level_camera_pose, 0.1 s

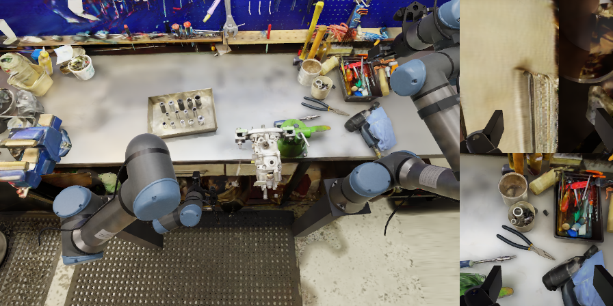R 519 658 686, -3 88 47, 100 -2 9, 88. L -163 1173 421, -2 71 71, 1 71 -71, 88. Camera 1069, -1 90 44, 100 1 0
R630665422497588547600498509088 L459793355498571571501571429088

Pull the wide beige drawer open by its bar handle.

L459797358498571571501571429088
